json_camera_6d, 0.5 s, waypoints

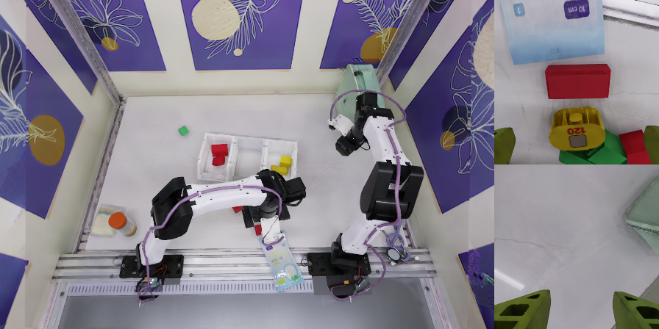R 360 -69 975, 5 23 97, 74 -67 12, 40. L 59 181 892, 0 51 86, -98 19 -11, 86. Camera 946, -1 -50 -86
{"right": {"position": [0.360, -0.069, 0.975], "rotation": [-0.675, -0.708, 0.206, 0.736, -0.667, 0.120], "gripper": 0.040}, "left": {"position": [0.059, 0.181, 0.892], "rotation": [0.218, 0.842, -0.494, -0.976, 0.187, -0.112], "gripper": 0.086}}

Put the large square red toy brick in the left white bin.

{"right": {"position": [0.360, -0.069, 0.975], "rotation": [-0.676, -0.708, 0.205, 0.735, -0.667, 0.119], "gripper": 0.040}, "left": {"position": [0.067, 0.202, 0.929], "rotation": [0.201, 0.742, -0.640, -0.977, 0.199, -0.076], "gripper": 0.087}}
